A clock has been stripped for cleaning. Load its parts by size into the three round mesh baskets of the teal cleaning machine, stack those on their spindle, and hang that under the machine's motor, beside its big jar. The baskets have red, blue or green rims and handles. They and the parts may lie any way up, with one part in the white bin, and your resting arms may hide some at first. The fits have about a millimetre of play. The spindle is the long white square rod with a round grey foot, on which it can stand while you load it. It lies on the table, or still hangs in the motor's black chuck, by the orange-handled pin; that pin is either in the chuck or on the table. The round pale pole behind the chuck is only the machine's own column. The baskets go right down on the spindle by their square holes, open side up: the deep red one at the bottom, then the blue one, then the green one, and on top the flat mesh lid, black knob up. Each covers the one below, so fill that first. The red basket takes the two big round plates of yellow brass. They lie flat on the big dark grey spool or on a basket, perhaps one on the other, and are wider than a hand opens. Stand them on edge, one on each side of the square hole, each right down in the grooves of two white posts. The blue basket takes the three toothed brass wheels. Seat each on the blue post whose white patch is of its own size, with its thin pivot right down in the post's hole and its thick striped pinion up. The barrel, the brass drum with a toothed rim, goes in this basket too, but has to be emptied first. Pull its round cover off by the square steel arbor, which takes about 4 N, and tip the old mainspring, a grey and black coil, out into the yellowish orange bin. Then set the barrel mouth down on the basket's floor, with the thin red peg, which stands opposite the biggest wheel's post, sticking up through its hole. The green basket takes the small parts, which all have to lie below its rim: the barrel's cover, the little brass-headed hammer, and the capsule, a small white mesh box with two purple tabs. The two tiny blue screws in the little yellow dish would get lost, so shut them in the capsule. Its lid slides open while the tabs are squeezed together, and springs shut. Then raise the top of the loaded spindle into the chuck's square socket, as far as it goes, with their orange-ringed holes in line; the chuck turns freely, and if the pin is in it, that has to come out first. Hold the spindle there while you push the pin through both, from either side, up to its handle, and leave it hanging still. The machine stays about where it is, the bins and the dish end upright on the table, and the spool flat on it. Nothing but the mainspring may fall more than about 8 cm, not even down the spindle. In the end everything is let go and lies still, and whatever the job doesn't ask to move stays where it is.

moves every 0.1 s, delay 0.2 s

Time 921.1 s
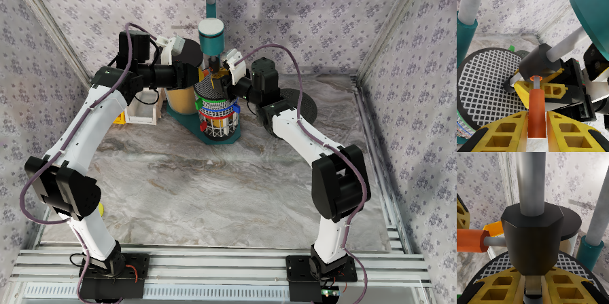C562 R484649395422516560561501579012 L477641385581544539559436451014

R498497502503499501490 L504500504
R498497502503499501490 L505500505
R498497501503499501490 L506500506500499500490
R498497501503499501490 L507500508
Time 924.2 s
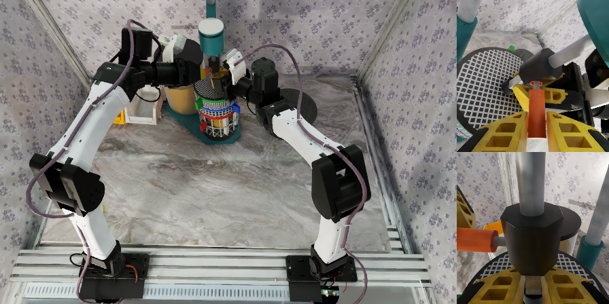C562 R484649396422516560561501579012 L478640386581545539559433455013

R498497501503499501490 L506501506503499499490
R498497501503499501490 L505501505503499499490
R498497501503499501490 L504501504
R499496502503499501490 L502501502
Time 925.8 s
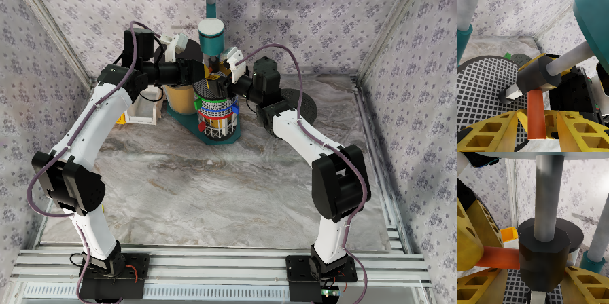C562 R483645395419509558558497582043 L478642387582543539557433453032

R516525495491501496500 L470469473501499500500
R519525489490500496500 L481478475
R521527486488500495500 L487488478497502501500
R525531484486501494500 L488494481496501501500
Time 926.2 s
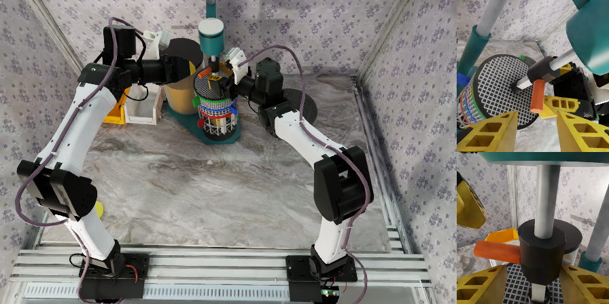C562 R485643392418506557557496582043 L470635385581541543559435452032

R527544484481502492500 L488494482496501501500
R533555491478506491500 L488493482496501501500
R537560496477509490500 L488493482496501501500
R530556501478509491500 L489495483496501501500
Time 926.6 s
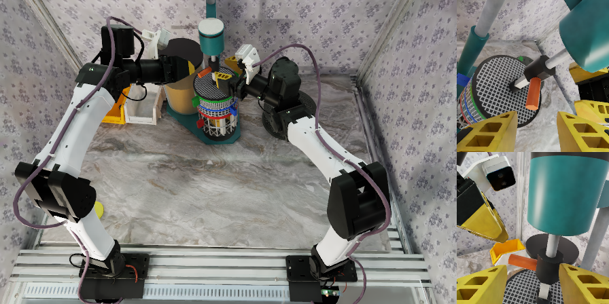C562 R492631383416498554554490583043 L470635385581541542559435452032

R522552503479508491500 L493497486496501500500
R513557508478506491500 L497501490496501500500
R509567512475506490500 L499505493496501501500
R508574516473506490500 L499507495495500501500
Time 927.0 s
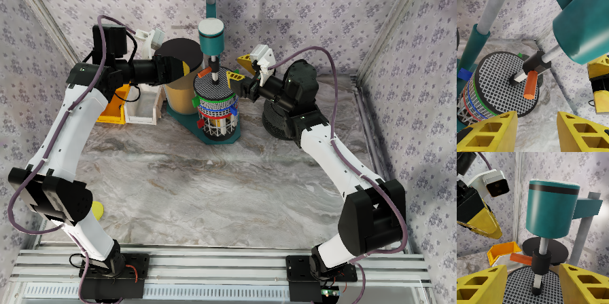C562 R498625379418494556557487581043 L468632382581541542558435452032

R507575517473506490500 L499507495495500501500
R507575517473506490500 L499507496496500501500
R507575518473507490500 L499506496496500501500
R506573516473506491500 L499505497496500500500
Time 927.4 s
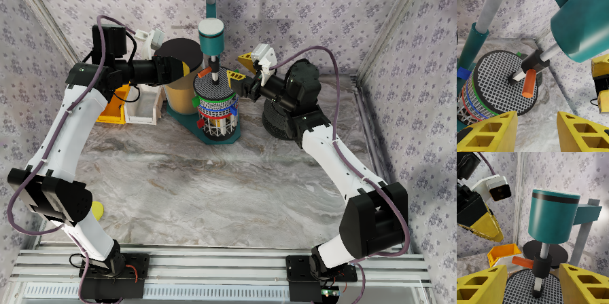C562 R498625379417494556556486581043 L467633381581542541559434453032

R504566514475505492500 L499504497
R503556511478504493500 L500502499
R503543507482503494500
R502529502487502495500
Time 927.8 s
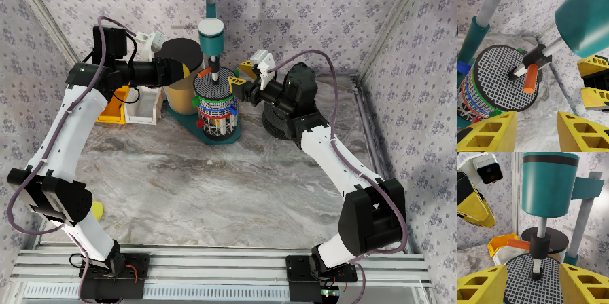C562 R499636382419504559558493581043 L467634381581543540559433454032

R502520499490501497500
R501515498492500497500
R500510498494500498500
R500506498496500499500
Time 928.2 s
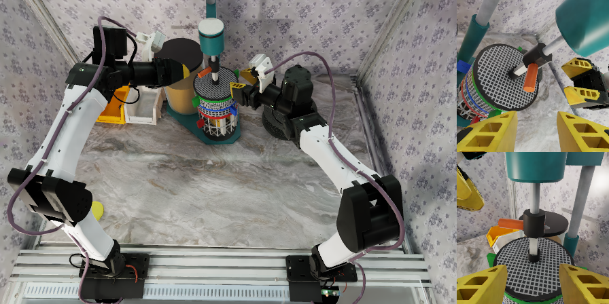C562 R500642383421512560560498580043 L467634380581544540559433454032

hold
R499498499
R499496499
R499496499
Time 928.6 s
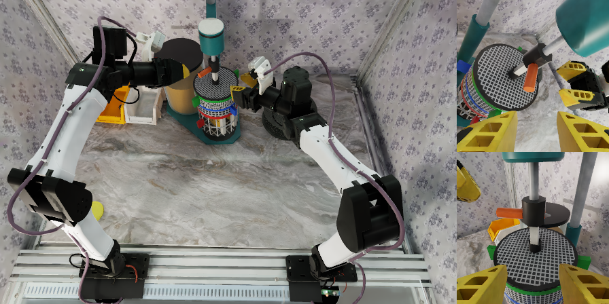C562 R500644382421516559560501580043 L467634380581543540559433455032

R499496499
R499496499
R499496499
R499496499
